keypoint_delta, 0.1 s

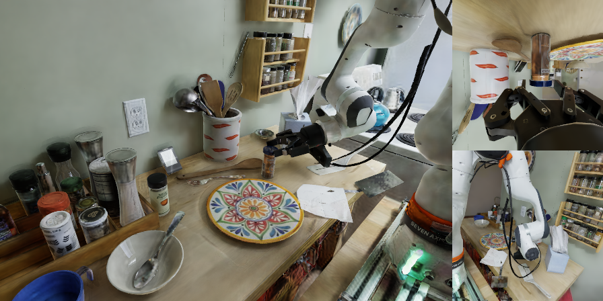R 164 363 725, -94 29 -17, 17 -2 -98, 67. Camera 467, 2 46 89, 100 -3 0

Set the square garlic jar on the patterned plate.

R505493502499501504501500495
